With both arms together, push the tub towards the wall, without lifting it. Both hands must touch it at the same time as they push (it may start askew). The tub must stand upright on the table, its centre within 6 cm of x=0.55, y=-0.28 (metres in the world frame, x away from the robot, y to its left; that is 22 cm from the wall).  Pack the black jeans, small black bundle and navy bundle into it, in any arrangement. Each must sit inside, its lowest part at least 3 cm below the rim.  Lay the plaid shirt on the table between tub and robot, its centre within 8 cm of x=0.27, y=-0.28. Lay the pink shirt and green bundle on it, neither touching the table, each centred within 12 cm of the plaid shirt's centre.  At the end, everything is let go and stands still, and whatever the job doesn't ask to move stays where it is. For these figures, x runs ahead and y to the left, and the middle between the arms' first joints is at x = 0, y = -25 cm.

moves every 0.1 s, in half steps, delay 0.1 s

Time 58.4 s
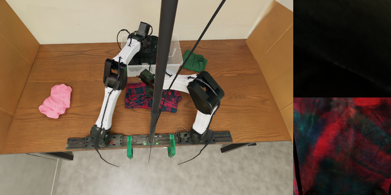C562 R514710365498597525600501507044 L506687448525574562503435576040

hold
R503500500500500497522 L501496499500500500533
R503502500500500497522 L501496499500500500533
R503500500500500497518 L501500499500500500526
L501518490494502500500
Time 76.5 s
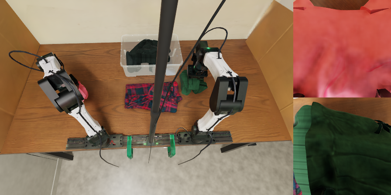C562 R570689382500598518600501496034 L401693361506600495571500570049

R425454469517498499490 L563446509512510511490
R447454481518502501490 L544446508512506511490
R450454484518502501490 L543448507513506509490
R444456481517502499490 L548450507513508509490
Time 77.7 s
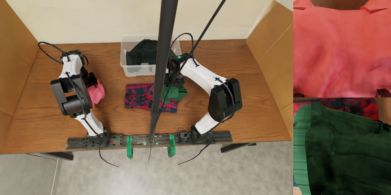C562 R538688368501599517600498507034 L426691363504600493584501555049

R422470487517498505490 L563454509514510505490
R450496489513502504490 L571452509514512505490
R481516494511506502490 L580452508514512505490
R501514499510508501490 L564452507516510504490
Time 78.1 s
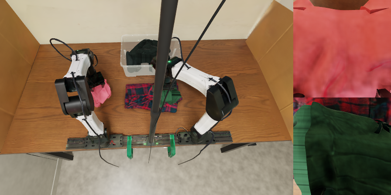C562 R529691364501599517599497510034 L437690364503600492588502547049

R504516498510504501490 L564452507516508504490
R495512512514502505490 L568452509516510504490
R496506510514502505490 L563452509517508502490
R492498512514502508490 L564450513517508502490
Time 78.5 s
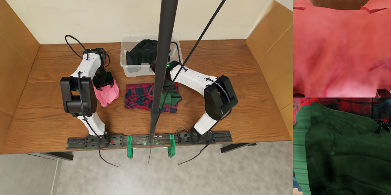C562 R529696364503598518600496508034 L449690364501600491592503539049

R485492516515500511490 L570448516518510501490
R484490515513500509490 L562448519518508501490
R486488509510500510529 L567448524518508501490
R487488505509500508529 L573450524517510499490
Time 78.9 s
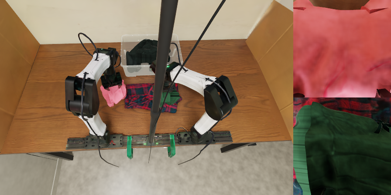C562 R528696366502597522600496507036 L459689364500600492595503531049

R490490502506500508522 L565456524515510498490
R486474506510500510500 L566456523515510498490
R479460514515500514500 L574456523513510498490
R479456514515500514500 L569454520514510497490
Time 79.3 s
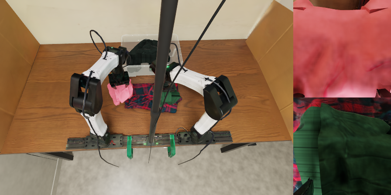C562 R528697367501597523600498507061 L470688366499600492597503524049

R475430518518500516500 L572456520514510497490
R470404521521500519500 L576454521514510497490
R470400521521500519500 L570454521515510495490
R494398503519500518500 L567458519515510495490
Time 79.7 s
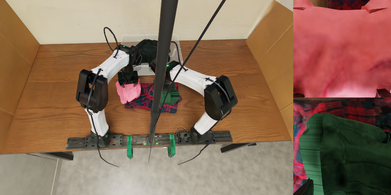C562 R526693368499597524600499507061 L481688367498600492599503515049

R522404482516500515500 L567460519514508494490
R532406478515500514500 L570460519513510495490
R549420483516500512500 L553478508508508497490
R566440488513498509500 L534494499507504498490
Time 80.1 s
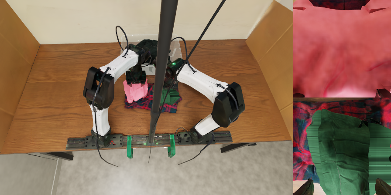C562 R529683364496596527600502507061 L491689368497600493600504508049

R577456487512498508500 L523502496506502500490
R581466483509496505500 L515504498507500498490
R583468481507494504500 L511504500507500498490
R579470483507492504500 L507502504508498497490
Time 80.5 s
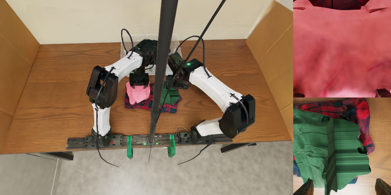C562 R542679362495596529600504503061 L494692367496600492600504506049

R579470483509490505500 L504506504508498497490
R579472483509488505500 L502508504508498500490
R574472482510488504500 L497510503509498503490
R573474480509486503500 L500510508509498503490
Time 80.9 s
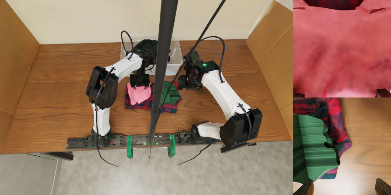C562 R557677360495596529600505501061 L495694367499600493600501506049

R573476480509486503500 L503510511509500503490
R569476482510486501500 L503510514509500503490
R542478487511484502500 L503510514509500503490
R532478489511484502500 L502510513509500503490
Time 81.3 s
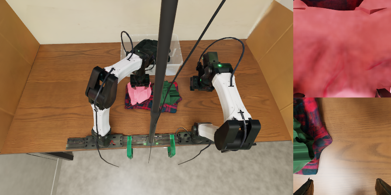C562 R570676358495596528600505501061 L495694368500600494600500507049

R531480488510486501500 L500510511506500503490
R531480488510490501500 L499510510506500503490
R525478491511490500500 L499510510506500503490
R520476494513490501500 L497510509506500503490
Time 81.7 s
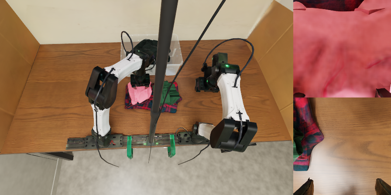C562 R576676356493596527600506503061 L496694368501600495600500507049

R515476495513492501500 L497510509506500503490
R514474497511492500500 L497510509506500503490
R513474498511492500500 L496510507504500504490
R514474499513494498500 L496510507504500504490
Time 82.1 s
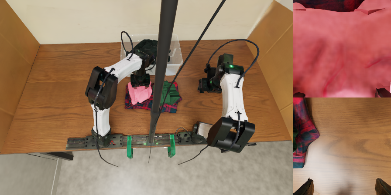C562 R579676355492596527600507505061 L496694368501600496600499507049

R514472502514494499500 L496510507504500504490
R507472504514496499500 L496510507504500504490
R502472504513496498500 L495510506504500504490
R500472506513496498500 L495510506504500504490
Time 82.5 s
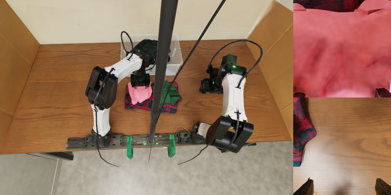C562 R581676354491596527600507505061 L496694369501600496600499507049

R500472506513496498500 L495510506504500504490
R500472506513496498500 L495508506503500506490
R500472506513498498500 L495508506503500506490
R500474506513498498500 L495510506503500506490
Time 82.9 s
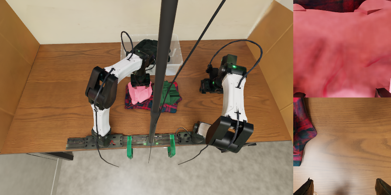C562 R581675354491596528600507506061 L496694369501600496600499507048

R500480503510498498500 L495510506503500506490
R500488503 L496508504503500506490
R501496501 L493508505503500506490
L493508505503500506490
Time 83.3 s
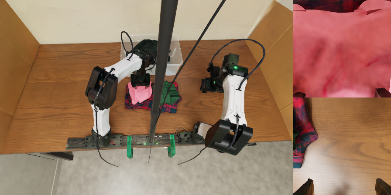C562 R581672355492594532599506508061 L496694369501600496600499507048

L494508503503500506490
L494508503503500506490
L494508503503500506490
L494508503503500506529
L494510503503500506529
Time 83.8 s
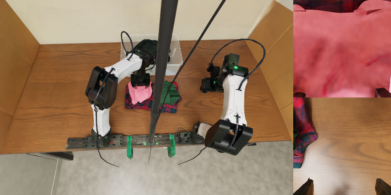C562 R581672355491594532599506508061 L496694369502600497600499507051

L493508502503500506523
L491506497500500506500
L493504499
L493504499
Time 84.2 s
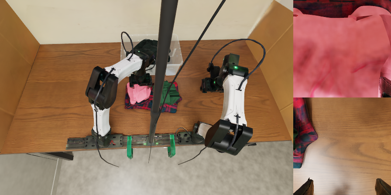C562 R581672355492594532599506508061 L496695370502600498600499507076

L500492508506500503500
L506480517508500500500
L512452528514500497500
L518422536517500494500
L492396509520500494500
L464376477520500494500
L439388460517500494500
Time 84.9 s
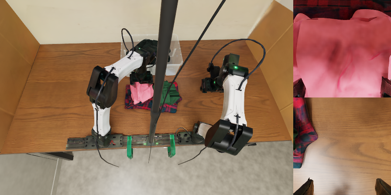C562 R581672355492594532599506508061 L497690370501600498600499507076

L431402460521502492500
L424428462517502494500
L442446468514504497500
L442450468514504497500
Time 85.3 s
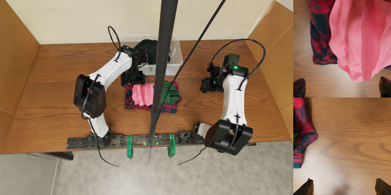C562 R581672355492594532599506508061 L486681363503600500600497508076

L436448463514504497500
L426446459514504497500
L442448468515504495500
L452454472514506497500
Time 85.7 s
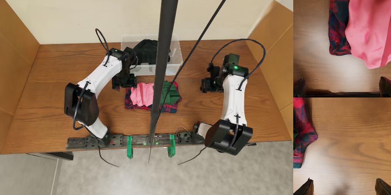C562 R581672355492594532599506508061 L476679357503600501600497509076

L457458473511506497500
L459460473511504497500
L467460477513504495500
L474462481513506495500
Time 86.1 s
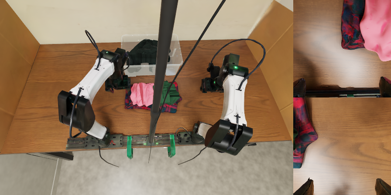C562 R581672355492594532599506508061 L469677354503600500600497508076

L478464482513504495500
L481466485514504497500
L482466484514504497500
L482464484513504495500
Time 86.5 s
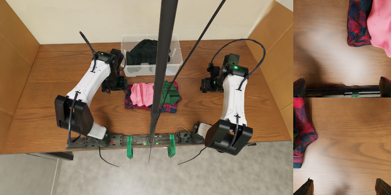C562 R581672355492594532599506508061 L466676352503600501600497507076

L481464485511502497500
L487466488511502497500
L493468490513502495500
L497470492514502497500
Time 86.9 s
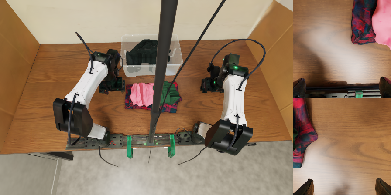C562 R581672355492594532599506508061 L463676351503600501600497507076

L497470492514502497500
L498470493513502495500
L498468493511502497500
L498472496511502497500
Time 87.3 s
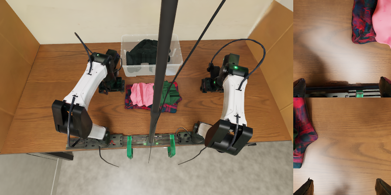C562 R581672355492594532599506508061 L463675350503600502600497506076

L501480501508500497500
L502486504506500497500
L502492504
L503492506
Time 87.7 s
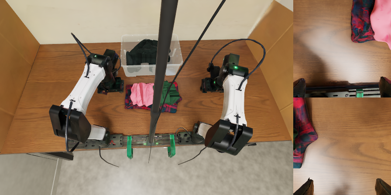C562 R581672355492594532599506508061 L463673349504600505600496506076

L502494504
L500496503
hold
hold
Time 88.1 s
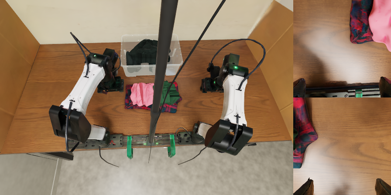C562 R581672355492594532599506508061 L463672350505600506600495506076

hold
hold
hold
hold
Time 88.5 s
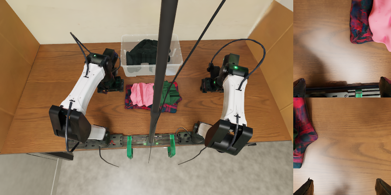C562 R581672355492594532599506508061 L463672350505600506600495506076

hold
hold
hold
hold
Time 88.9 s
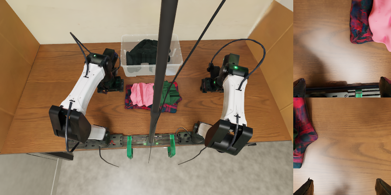C562 R581672355492594532599506508061 L463672350505600506600495506076

hold
hold
hold
hold
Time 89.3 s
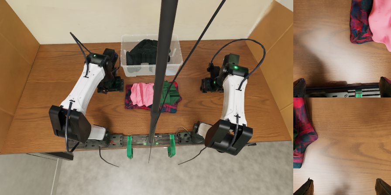C562 R581672355492594532599506508061 L463672350505600506600495506076

done
